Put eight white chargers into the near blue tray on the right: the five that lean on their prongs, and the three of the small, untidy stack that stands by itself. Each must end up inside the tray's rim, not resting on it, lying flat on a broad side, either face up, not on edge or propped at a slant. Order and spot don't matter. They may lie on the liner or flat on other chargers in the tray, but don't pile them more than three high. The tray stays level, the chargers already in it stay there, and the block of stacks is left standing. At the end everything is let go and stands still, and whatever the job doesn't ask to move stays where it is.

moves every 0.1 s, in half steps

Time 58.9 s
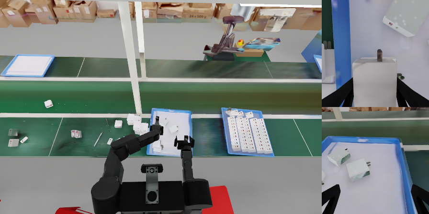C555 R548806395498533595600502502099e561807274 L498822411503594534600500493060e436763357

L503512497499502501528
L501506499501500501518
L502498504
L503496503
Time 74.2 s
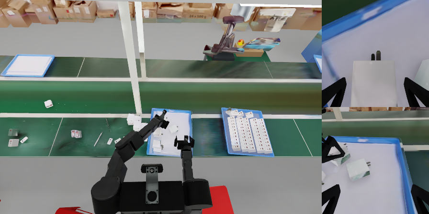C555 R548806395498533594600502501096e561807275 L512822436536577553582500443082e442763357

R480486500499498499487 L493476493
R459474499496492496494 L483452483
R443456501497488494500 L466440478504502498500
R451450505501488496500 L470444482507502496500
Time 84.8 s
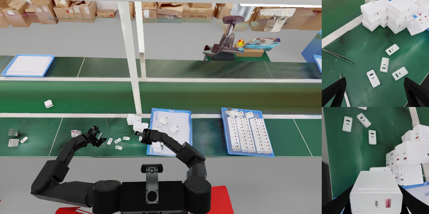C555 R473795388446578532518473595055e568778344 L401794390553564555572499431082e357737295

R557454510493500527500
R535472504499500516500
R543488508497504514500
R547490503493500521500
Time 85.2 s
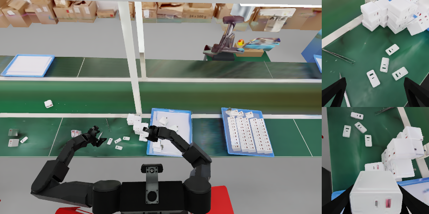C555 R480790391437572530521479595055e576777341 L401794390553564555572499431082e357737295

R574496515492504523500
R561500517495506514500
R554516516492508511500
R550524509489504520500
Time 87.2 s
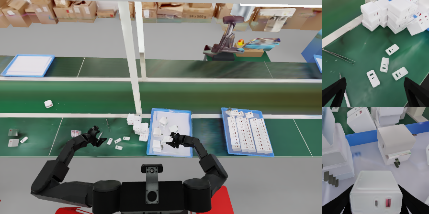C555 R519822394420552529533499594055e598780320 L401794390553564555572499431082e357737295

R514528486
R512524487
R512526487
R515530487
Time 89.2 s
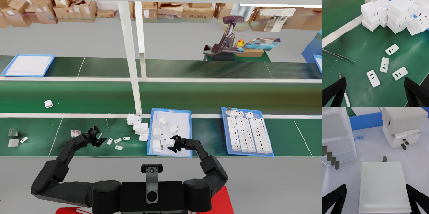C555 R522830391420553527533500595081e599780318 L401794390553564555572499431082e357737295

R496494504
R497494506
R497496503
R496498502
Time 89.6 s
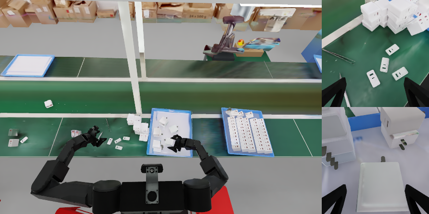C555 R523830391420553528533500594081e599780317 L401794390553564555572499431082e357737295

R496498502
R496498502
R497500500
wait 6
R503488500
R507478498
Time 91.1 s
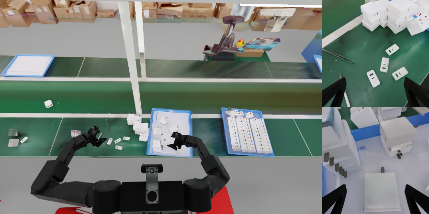C555 R522817392423558525534505594081e600778319 L401794390553564555572499431082e357737295

R448378522507492481500
R427392516508490477500
R411424498507488479500
R401446488507486481500
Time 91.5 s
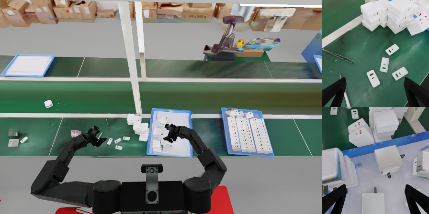C555 R514802397433570525534498594081e597774328 L401794390553564555572499431082e357737295

R413460486507488481500
R422470492509492479500
R419478492511494474500
R428484486508492483500
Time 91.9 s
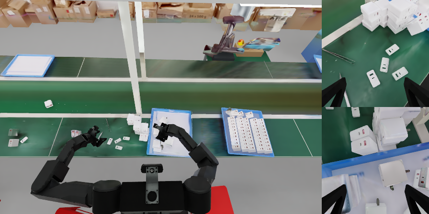C555 R497799396447581526530489595081e584775339 L401794390553564555572499431082e357737295

R428492486510492481500
R438504493511498469500
R422508489511496469500
R419512489512494470500
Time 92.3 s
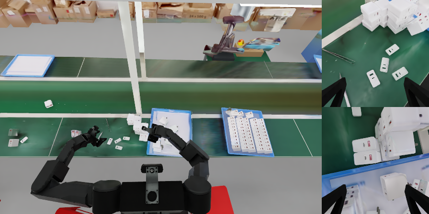C555 R485800395465588532525476594081e571775346 L401794390553564555572499431082e357737295

R438526493511498469500e432476542
R450534500511502466500e434468542
R459534502513502463500
R456532499509500470500
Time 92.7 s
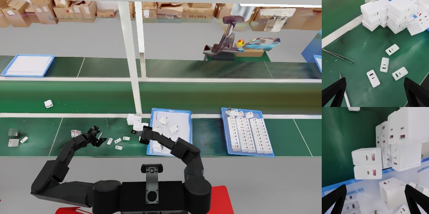C555 R476805396486591540521463591081e558772352 L401794390553564555572499431082e357737295

R466526495504500479500
R482520505504502487500e471474522
R487518510504502493500e482470522
R492516509503500491500
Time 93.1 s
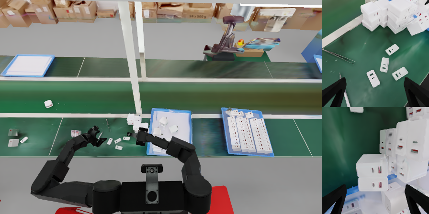C555 R470810395495590542517459590081e550769356 L401794390553564555572499431082e357737295

R489516503
R486514500501498496500
R490512502e486478514
R493512502501500496500e486474517
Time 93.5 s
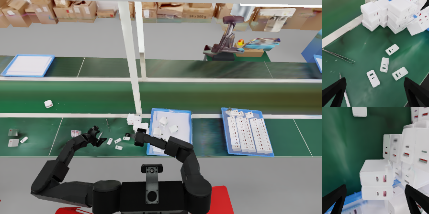C555 R467814395497591542517459590081e546767357 L401794390553564555572499431082e357737295

R494506506504498493500
R493506504
R494506500
Re497488509
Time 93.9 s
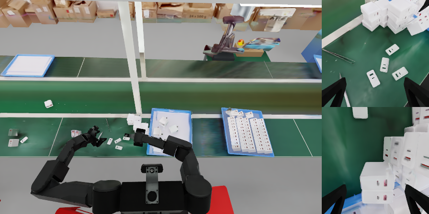C555 R466814396498590543516458589081e544765358 L401794390553564555572499431082e357737295

R503500503e499488507
R504498504
R504498504
R506500503
R506500503
R506500503
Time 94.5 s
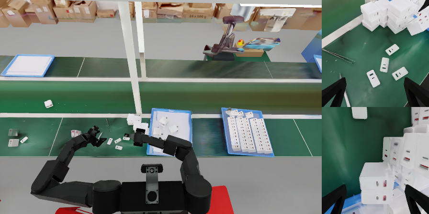C555 R466814396499590543515457589081e544764359 L401794390553564555572499431082e357737295

R504500501
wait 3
R503506503
R504510504500498500500
R509516505
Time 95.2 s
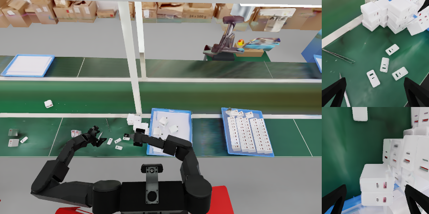C555 R465815396497590544515457589081e544764359 L401794390553564555572499431082e357737295

R510516507499498499500
R511518508e502482510
R513518510e500480511
R519516518503502494500
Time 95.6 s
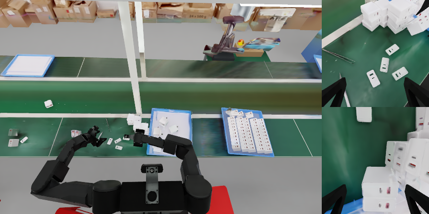C555 R465817396496590543512458590081e544761360 L401794390553564555572499431082e357737295

R516520515
R516520512
R513522510
R511522508
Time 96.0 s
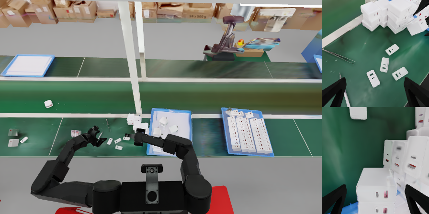C555 R466819398496590543514458590081e543761360 L401794390553564555572499431082e357737295

R510524507e496492504
R507522504e494490506
R509516511501500496481
R506512517501502499481
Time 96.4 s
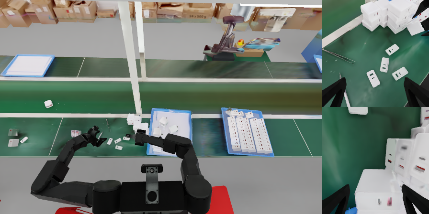C555 R467823400497590543514458590067e543760361 L401794390553564555572499431082e357737295

R505512513501502499490
R504508507
hold
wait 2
R499502499500500500495
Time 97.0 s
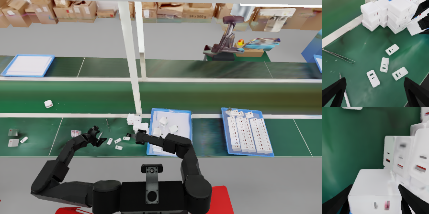C555 R468824401498590543514458589061e543760361 L401794390553564555572499431082e357737295

R499502499500500500495
R499502499500500500495
R499502499500500500495
R497502497499500499495
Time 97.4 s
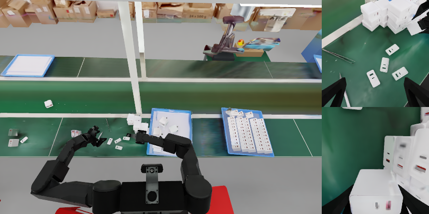C555 R468824401498590543514458589055e543760361 L401794390553564555572499431082e357737295

R499500499500500500495
R497500500500500500495
R499500499500500500495
R497486497500500503508
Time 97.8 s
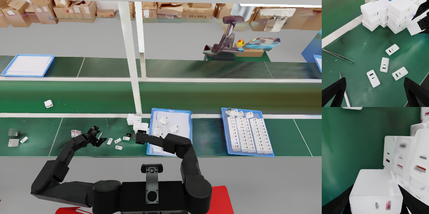C555 R468824401498590543514458589055e543760361 L401794390553564555572499431082e357737295

R497472494
R494444486503496514500
R488412483506494525500
R503384486505496535500
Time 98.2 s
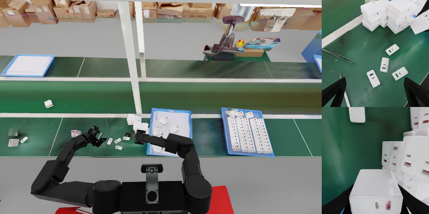C555 R466817398491589544515458589055e546760361 L401794390553564555572499431082e357737295

R514372488506498539500
R541398492506500537500
R558432492502500530500
R568460493499504524500
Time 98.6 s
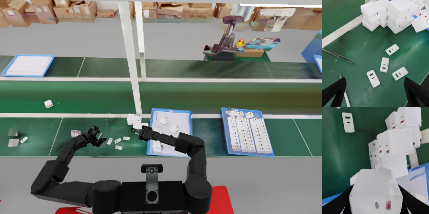C555 R472799398472584546526460588055e562758360 L401794390553564555572499431082e357737295

R572478491498508523500
R573492484495508523500
R578494486493510521500
R561492492497508514500
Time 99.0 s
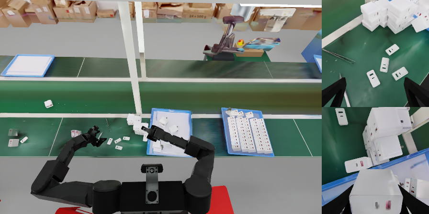C555 R487798398463581546538468586055e580761352 L401794390553564555572499431082e357737295

R558490492497512514500
R562492487496516518500
R578498486495518517500
R587502490492524514500
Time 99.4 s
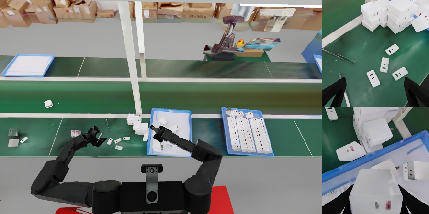C555 R499799398461578549553475581055e590763344 L401794390553564555572499431082e357737295

R579496490493526516500
R558492486497518514500
R559496485496520513500
R568498487493528513500
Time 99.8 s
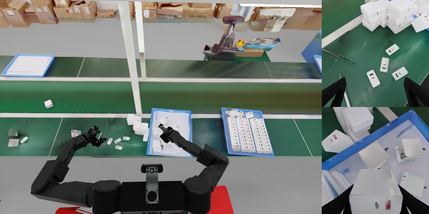C555 R512800397463577552569484571055e598765336 L401794390553564555572499431082e357737295

R552496489497520509500
R552498486497522509500e527514457
R559496487497530511500
R569506486496536510500
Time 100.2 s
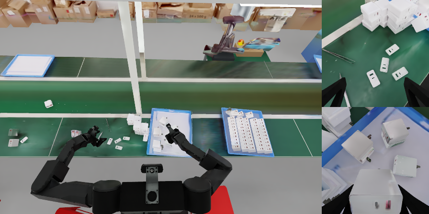C555 R523802397470577557583492555055e602769328 L401794390553564555572499431082e357737295

R575510489496536507500
R563510489497534509500
R561514489497536509500
R554528490499534507500
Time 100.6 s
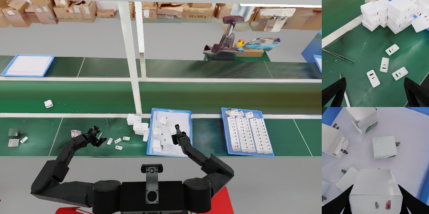C555 R535807396481578560594497533055e605772322 L401794390553564555572499431082e357737295

R549540492500532506500
R534558494499518504500
R520570497497506503500e491532463
R513568495e488530472
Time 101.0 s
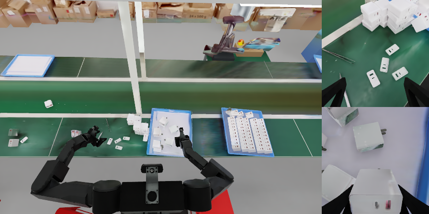C555 R542818396488577563598499520055e604777315 L401794390553564555572499431082e357737295

R508550480
R511530469
R506518470
R506522467
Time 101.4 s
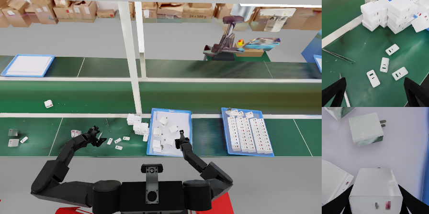C555 R543822394488575565598500518055e603780311 L401794390553564555572499431082e357737295

R506526465
R508530463
R508530463493498499500
R509528467494498497500
